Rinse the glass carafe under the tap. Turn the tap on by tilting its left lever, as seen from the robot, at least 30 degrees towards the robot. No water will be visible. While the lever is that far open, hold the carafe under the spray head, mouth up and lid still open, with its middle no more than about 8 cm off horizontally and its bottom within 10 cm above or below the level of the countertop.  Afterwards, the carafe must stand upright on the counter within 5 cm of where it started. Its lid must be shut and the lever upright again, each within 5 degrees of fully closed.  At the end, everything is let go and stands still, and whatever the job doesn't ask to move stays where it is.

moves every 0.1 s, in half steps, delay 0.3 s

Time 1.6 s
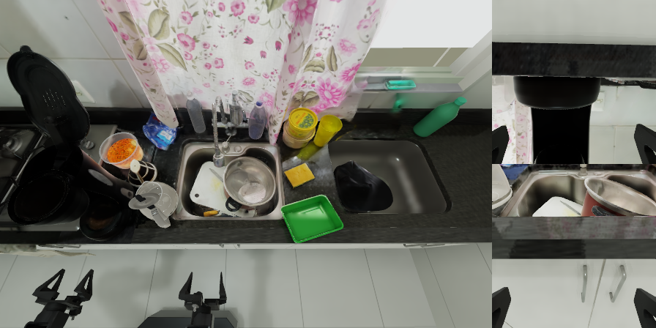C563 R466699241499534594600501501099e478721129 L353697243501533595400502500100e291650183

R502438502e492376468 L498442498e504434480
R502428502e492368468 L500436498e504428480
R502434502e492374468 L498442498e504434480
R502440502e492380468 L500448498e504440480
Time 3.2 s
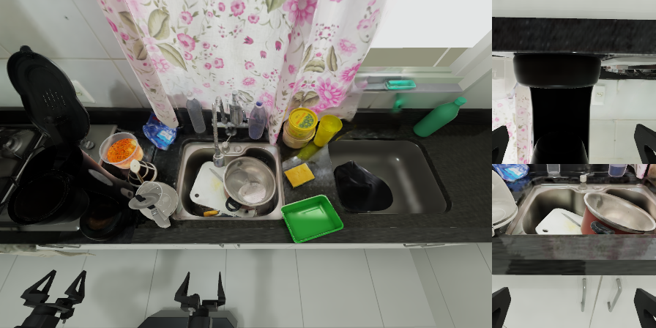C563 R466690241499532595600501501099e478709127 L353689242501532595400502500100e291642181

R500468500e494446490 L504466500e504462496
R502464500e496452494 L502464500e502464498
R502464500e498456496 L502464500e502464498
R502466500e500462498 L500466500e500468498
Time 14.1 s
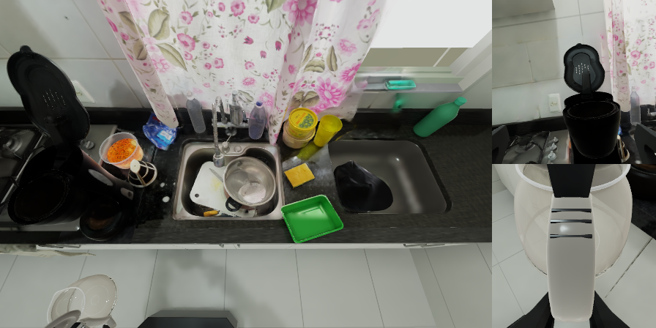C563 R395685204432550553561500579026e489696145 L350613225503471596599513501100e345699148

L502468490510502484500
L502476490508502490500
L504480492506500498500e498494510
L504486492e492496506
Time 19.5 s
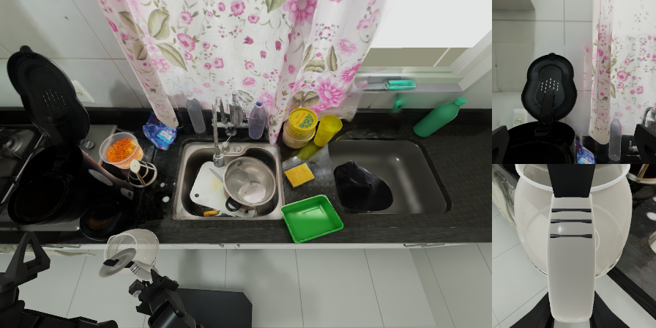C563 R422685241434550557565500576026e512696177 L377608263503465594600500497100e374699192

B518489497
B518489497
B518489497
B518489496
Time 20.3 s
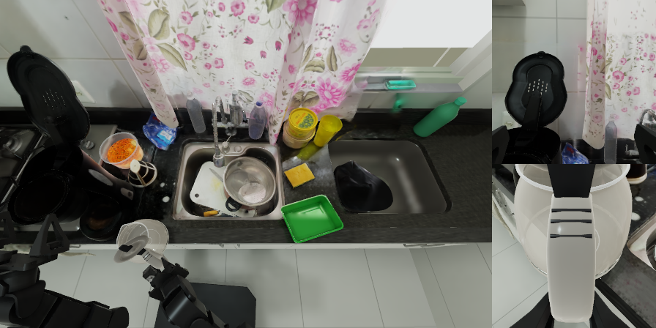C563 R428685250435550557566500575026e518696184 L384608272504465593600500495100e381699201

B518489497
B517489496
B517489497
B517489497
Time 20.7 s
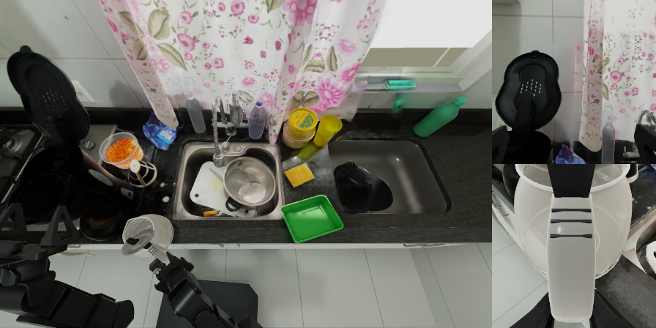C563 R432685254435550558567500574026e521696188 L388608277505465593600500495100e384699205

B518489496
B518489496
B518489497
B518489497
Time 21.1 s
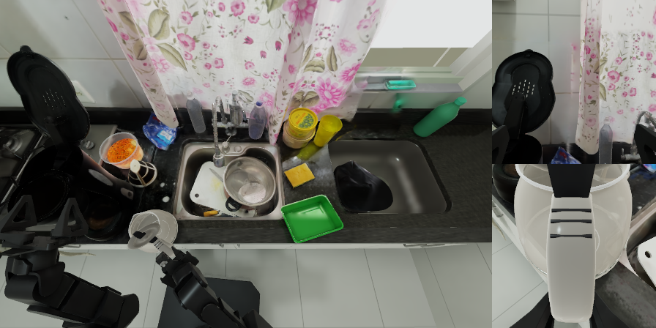C563 R435685258436550558567500574026e524696191 L392608281506465593600500494100e387699210

B518489497
B518489497
B518489496
B518489496
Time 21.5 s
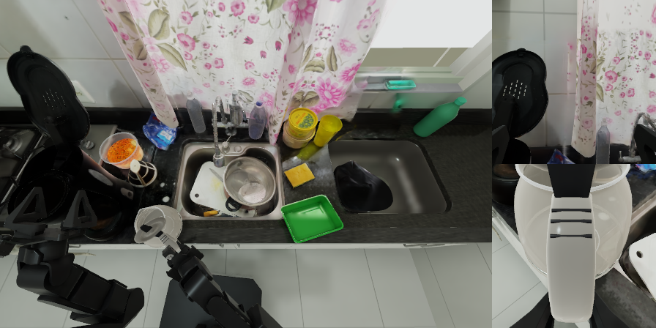C563 R439685262436550559568500574026e528696195 L395608286506465593600500493100e390699214

B518489497
B518489497
B518489497
B518489497
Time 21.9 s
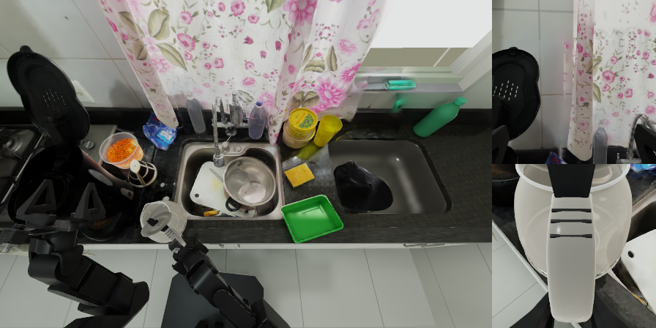C563 R442685266437550559568500573026e531696198 L399608290507465593600500493100e393699219

B517489496
B517489496
B517489497
B518489497
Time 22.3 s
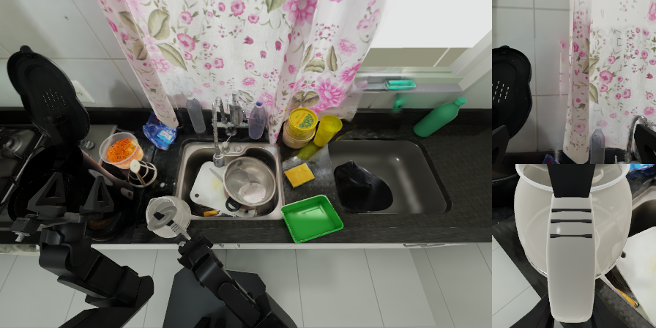C563 R446685271437550560569500573026e534696202 L403608295508465593600500492100e397699224

B518489497
B518489497
B518489497
B518489497
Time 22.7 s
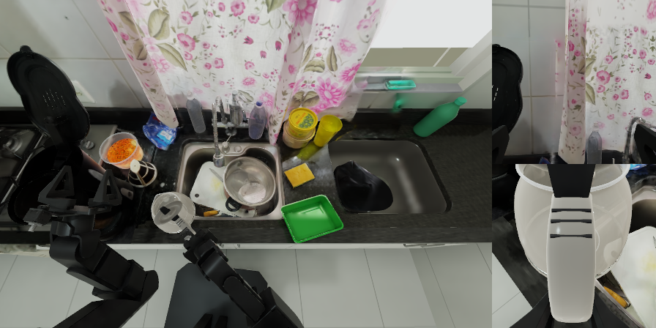C563 R450685275437550560569500572026e537696206 L407608299508465593600500491100e400699228

B518489497
B518489496
B518489496
B518489496
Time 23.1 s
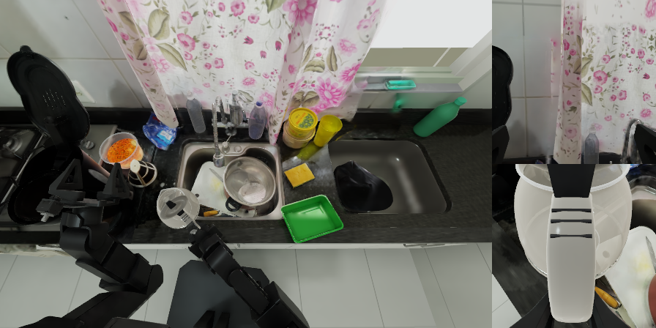C563 R453685279438550560570500572026e540696209 L410608303509465593600500491100e403699232

B518489497
B518489497
B518489497
B518489497
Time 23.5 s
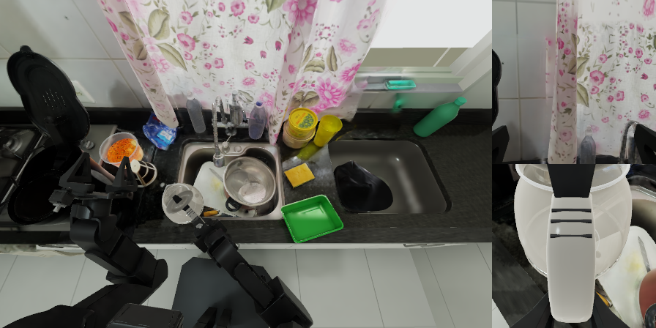C563 R457685283438550561570500571026e543696213 L414608308509465593599500490100e407699237

B517489497
B517489497
B513491497
B509494498
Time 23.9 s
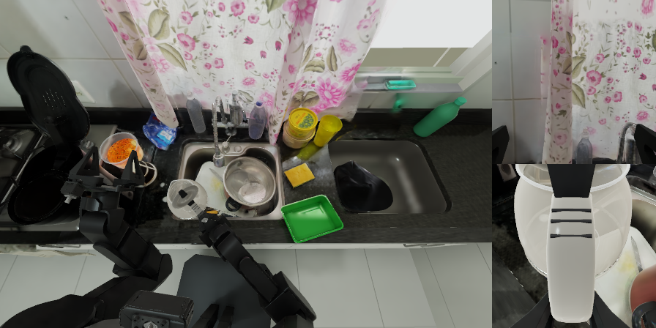C563 R461685287438550561571500571026e547696216 L418608312510465593599500489100e410699241

B505496499
hold
hold
hold
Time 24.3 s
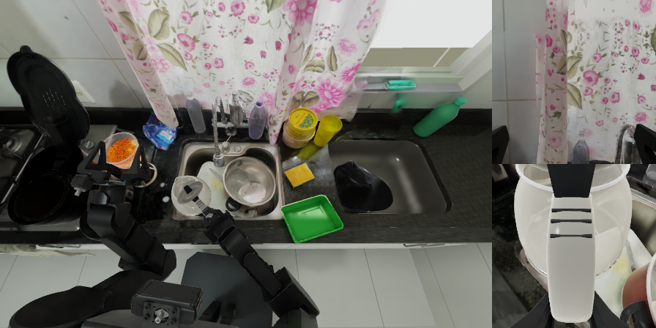C563 R464685290439550562571500570026e549696219 L421608315510465593599500489100e413699244

hold
R492504515493510509490 L500498500500500500460
R484508530486522520490 L500498500500500500460
R473516540481526527490 L500498500500500500460
R473528540477526525490 L500498500500500500470
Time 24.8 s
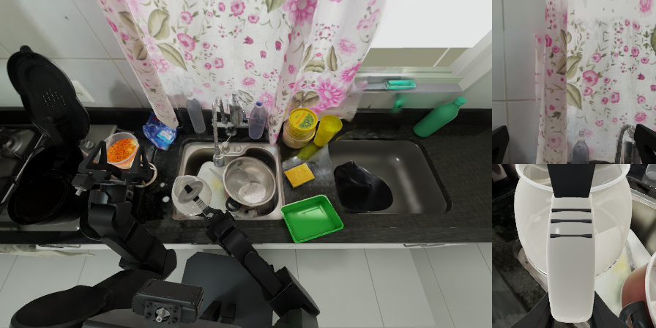C563 R464684291439549562572501570026e548697219 L421608316510465593599500489093e413699245

R477534541477528523490 L500498500500500500486
R475532542477528525490 Le484496500
R476530535477526525490 Le482496500
R482528531477526525490 L504496499
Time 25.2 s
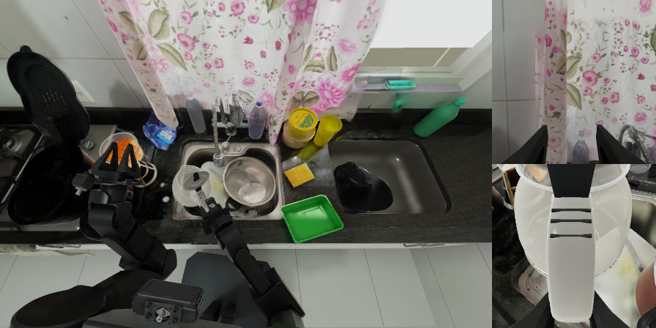C563 R461685298442545568581521555026e537700217 L421608316510465593599500489036e413698245

R497526525482514520490 L513518523492502501500
R507526519488504516490e513496510 L522536544484504502500
R521526521491502509490e536494515 L528552559478504503500
R529526522493500505490 L526554561478504501500
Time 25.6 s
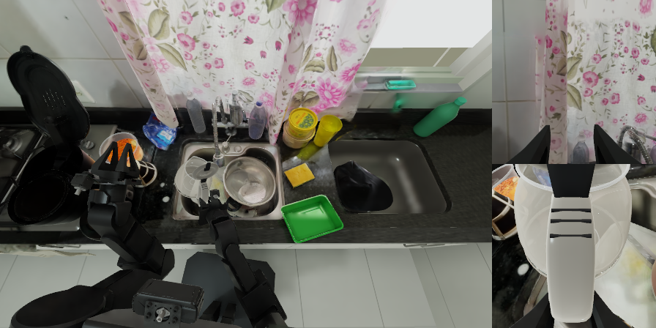C563 R458687304447544573584541536026e525702214 L422607316511465593599500489034e411698245

R530514526495500511490 L530552559478504501500e493494511
R532506526496500513490 L528552559478502503500e488492514
R536506526497500504490 L532552558478504505500
R538508527498502500490 L524550561478502505500
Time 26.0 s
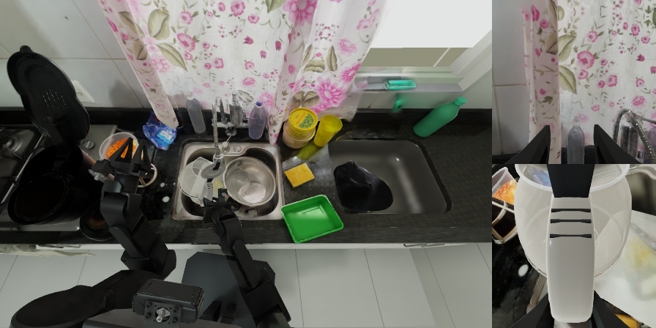C563 R461692306443543570579553532026e528702214 L426616325513476596599501487034e412698246

R534500526 L524546561480504503500
R529492524e527490523 L526546559480504503500
R527484523 L526550559478502503500
R527478523501498496490 L528548559480502503500e492484531
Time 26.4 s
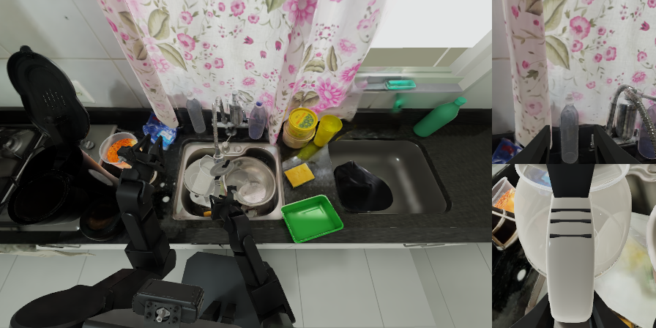C563 R467692309441541569576557531026e532701214 L432626336516491598599502484034e412697248

R525474519505500491490 L532546558480504503500e490482534
R523468519510500487490 L530550559479504507500
R520466518512500486490 L522546560480502505500
R516476516512498482490 L522548560480500505500
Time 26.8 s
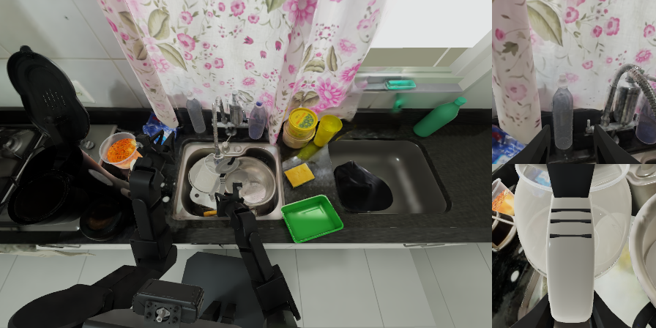C563 R472692311442544568577556530026e536700216 L437636346518504598598501482034e413696253

R512484513513498476490 L524550559478500505500
R511490511513498474490 L528550559478502503500e495476541
R508490511513498476490 L530548559480502503500e496474543
R508490513513498476490 L530550559478504505500
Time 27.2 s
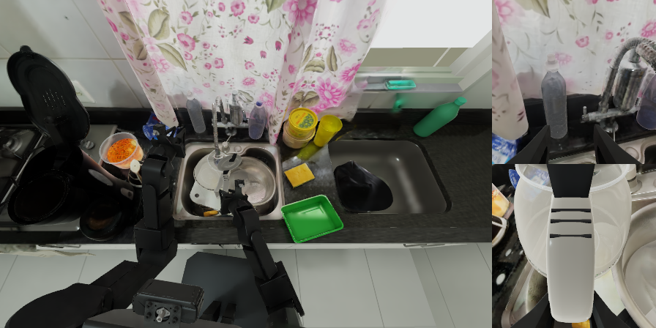C563 R477690313448546572583545532026e540699219 L441646357520518596598502479034e413693258

R508492513513498476490 L520552560478502505500
R510496513513498474490 L522550560478502505500
R510500513513498474490 L526552557478502505500
R510502513511498474490 L526552557478502505500
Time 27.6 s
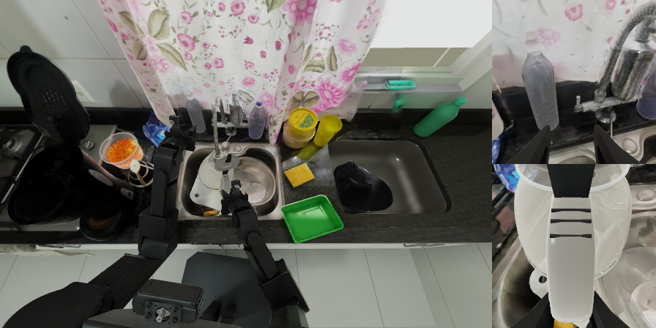C563 R479690314456549575590527535026e543698222 L447655367521531593597501477034e414689266

R508502511506498483490 L529552555478502503500
R504500512501498494490 L533552554478504503500
R504500512 L531552554478504503500e504454550
R504500514 L525544549480502505500e500454546
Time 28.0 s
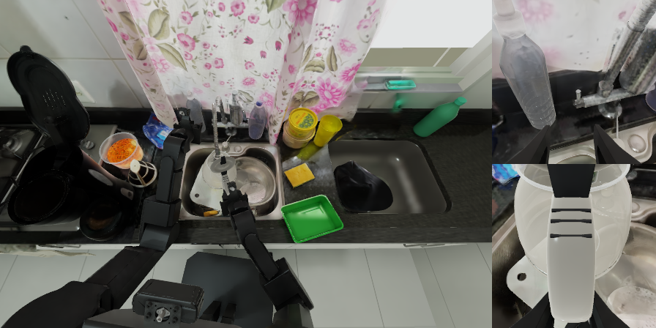C563 R481691314463550578592510537026e546697223 L450665378521544587597501476034e416684273

R504500512 L516538544485500506500
R504500512 L507532541490498503500
R503500510 L507530537494498501500
R501502506 L508524531
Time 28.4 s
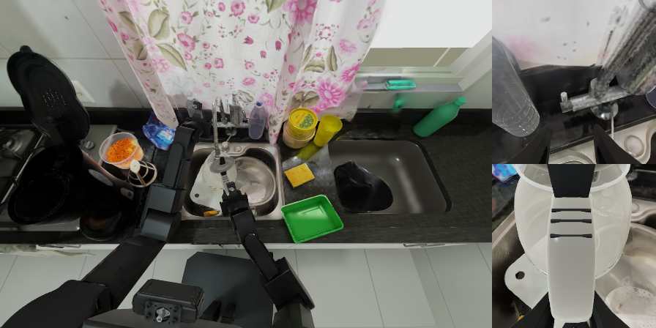C563 R481691315463550578592508538026e547696224 L457673387523555580596499472034e418677282

L508516517
L510510513
R500496500 L508506515
R500496500 L506504517e494476519
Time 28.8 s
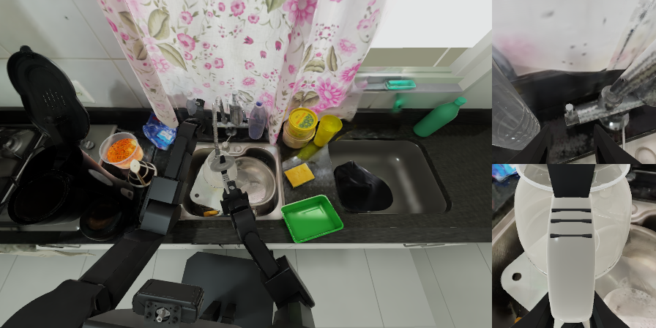C563 R481691316464551578592508537026e547696225 L457678394522557579596499473034e418672286

L506504517e494476517
L500506516
L490508517
L492506517
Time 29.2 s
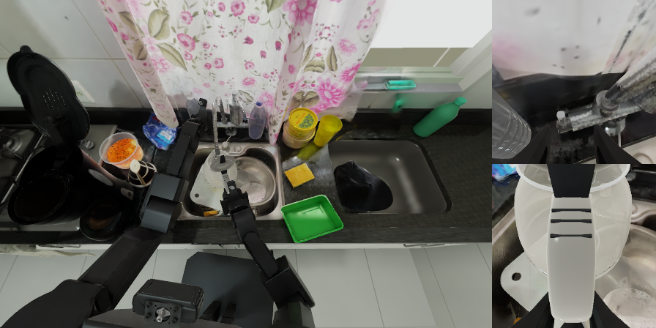C563 R481691316464551578592508537026e547696225 L461680396524557578596498472034e419670288

L493502511
L493498507
L492498503
L492496503
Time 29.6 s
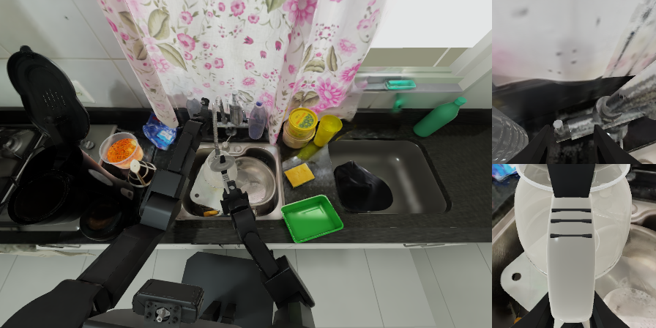C563 R481691316464551578592508537026e547696225 L461682399524558578596498472034e420668290

L493496505
L493494505
L494496503
L496494503
L498496500
L498496500
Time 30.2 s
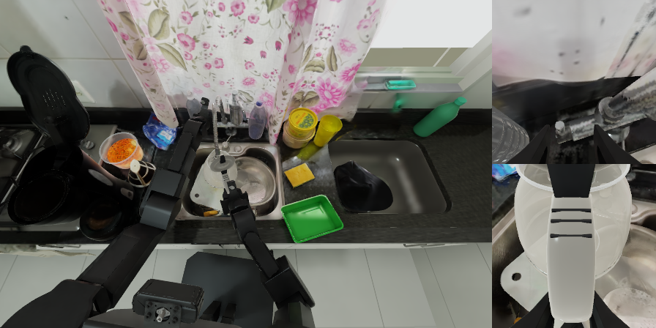C563 R481691316464551578592508537026e547696225 L461682399523558578596498473034e420667290

L498496500
L498496500
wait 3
L497508506
L495518511
L492526513
L492530513498500502500
L495522507
L497520504
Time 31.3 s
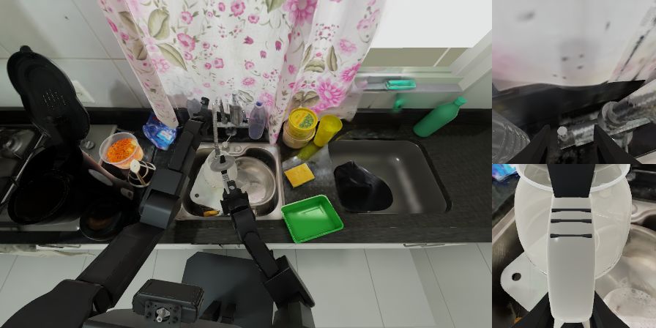C563 R481691316464551578592508537026e547696225 L461683401523557579596499473034e420666291

L497516506
L497518506
L499512504
L499512504
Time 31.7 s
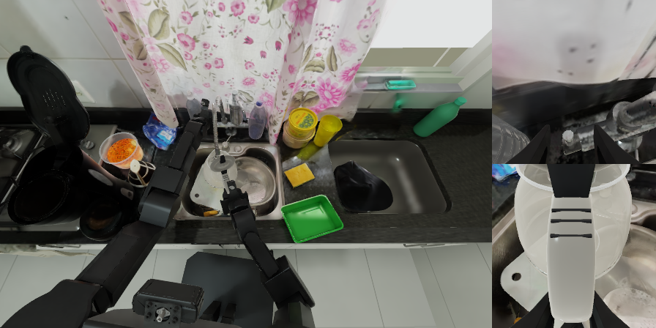C563 R481691316464551578592508537026e547696225 L460687402522557579596499473034e420665292

L499512506
L497514506
L497514504
L498510502
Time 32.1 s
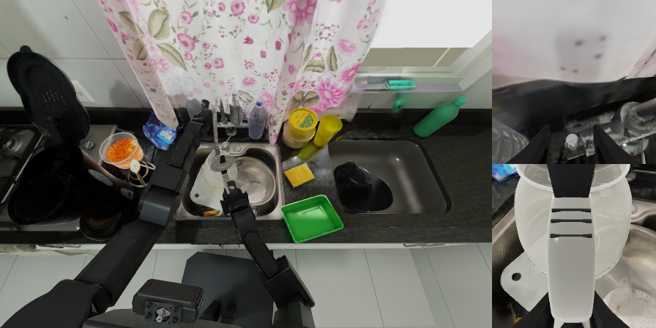C563 R481691316464551578592508537026e547696225 L459689404522557579596500474034e420663293

L500506500
hold
hold
hold
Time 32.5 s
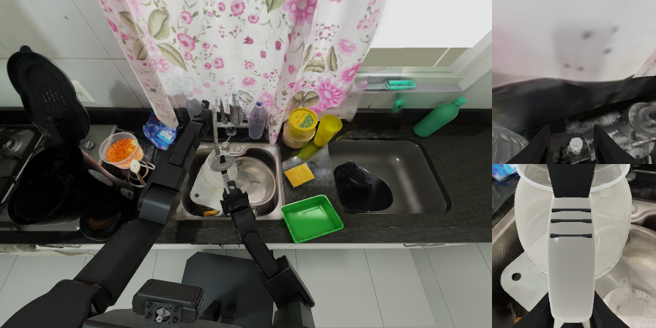C563 R481691316464551578592508537026e547696225 L459691405522557579596500474034e420662294

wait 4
L500498500500498502495
L500498500500498502495
L502498500500500500494
L502498500500500500494
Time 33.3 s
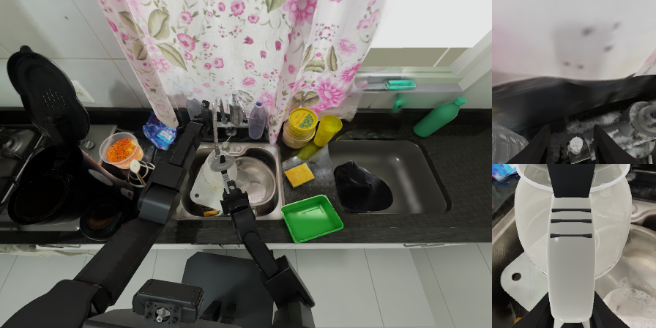C563 R481691316464551578592508537026e547696225 L459691405522557579596500474033e420662294

L502498500500500500494
L500496500500500500494
L500496500500500500494
L500496500500500500494
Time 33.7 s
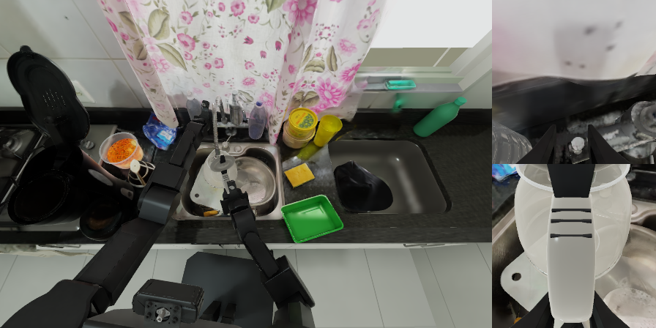C563 R481691316464551578592508537026e547696225 L459691405521557579597500474024e420662294

L500496500500500500494
L500496500500500500494
L500496500500500500495
L498496500500500500495
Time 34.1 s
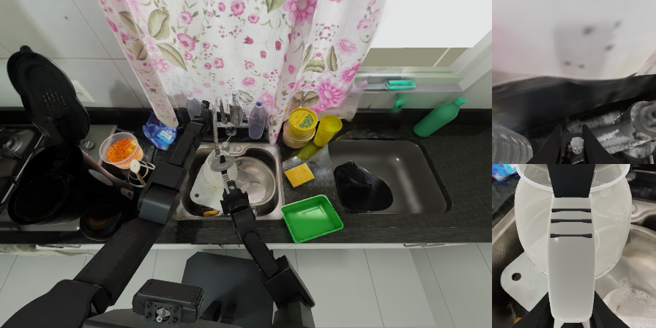C563 R481691316464551578592508537026e547696225 L459691405522557579596500474015e420662294

L498496500500500500495
L498498500500500500495
L498498500500500500495
L498498500500500500507
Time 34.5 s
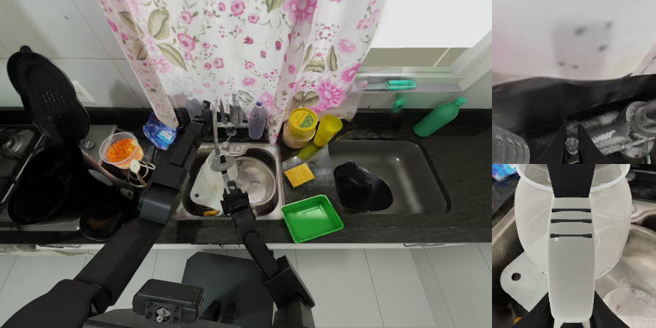C563 R481691316464551578592508537026e547696225 L460691405522558579596500473009e420662294

hold
hold
hold
hold
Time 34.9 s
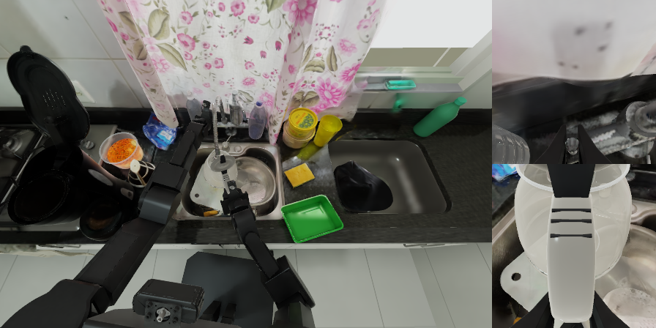C563 R481691316464551578592508537026e547696225 L460691405522558579596500473009e420662294

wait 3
L499498494508502503500
L498500486517504508500
L498500482522506511500
L499500480522508511500
L501504480519506509500
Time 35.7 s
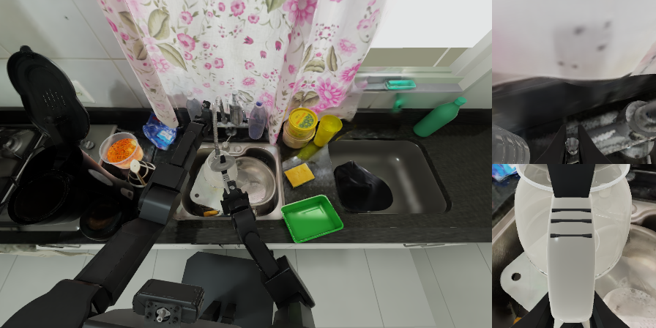C563 R482691316464551579592508537026e547696225 L460691404522555580596502473009e420663293

L501508478519502506500
L502508484510500503500
L504510483508500499500
L502512486510500497500
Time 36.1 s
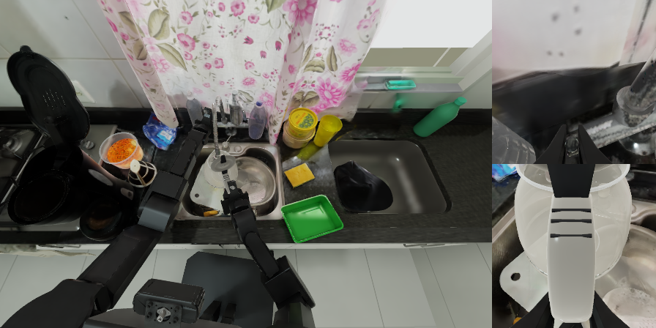C563 R482691316464551579593508537026e547696225 L460691402522544587595512470009e417669289

L502514484509500495500
L502518484507498495500
L504520481509498495500
L506522481507498495500
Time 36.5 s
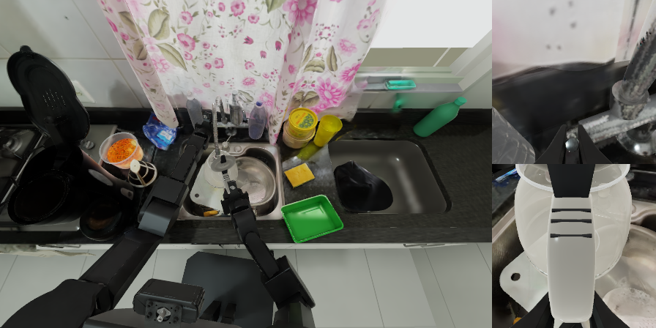C563 R482691316464551579593508537026e547696225 L459691400522536591595513472009e417673286

L506522485
L506522485
L504522487
L504520487
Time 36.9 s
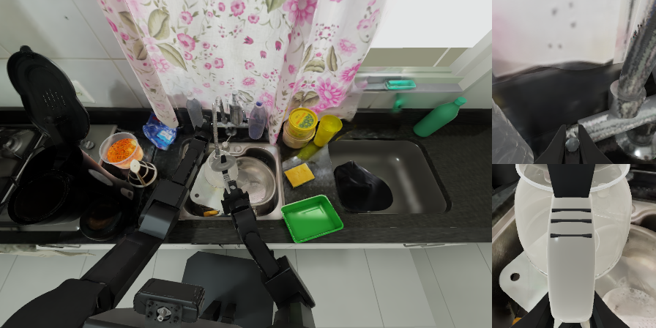C563 R482691316464551579593508537026e547696225 L459692399522529593596513474009e417675284

L504520487
L506520487
L506522487
L504520487
L504522487
L504520487
L506522487
L504520487
L504522487
L504522487
L506520487
L504520487
L504520487
L504520487
L506520487
L504520487
L506520487
L506520487
L504522487
L503514494486502504500
L506508499479502507500
L507496507477504507500
L506492513479504507500
L504496518480500499500
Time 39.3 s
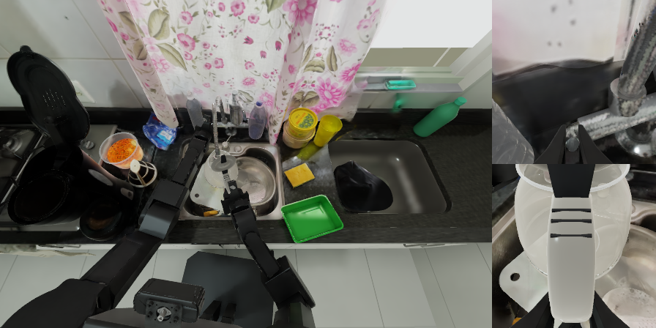C563 R482691316464551579593508537026e547696225 L459692399521534592595513473009e417674285

L502496518481496491500
L504498514482494488500
L504498512487494492500
L503498510491496495500
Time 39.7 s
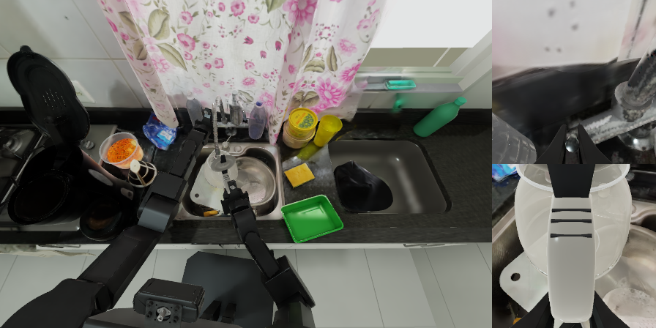C563 R482691316464551579593508537026e547696225 L459691402522548585595511470009e417669289

L503500510491496495500
L503498510491496495500
L503498510493496495500
L503498510493496495500
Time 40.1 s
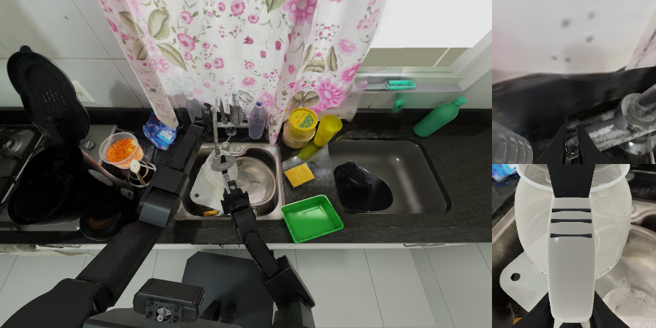C563 R482691316464551579593508537026e547696225 L460691403522554581596505471009e419665292

L503498506496498497500
L503498504
L502498502
hold
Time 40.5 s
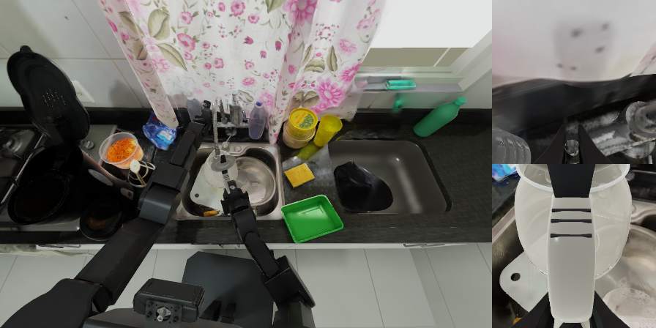C563 R482691316464551579593508537026e547696225 L460691405521558579596502473009e420662294

hold
hold
L502498502
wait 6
L502498502500498498526
L502498502500498498526
L504498501500500498516
L506500499
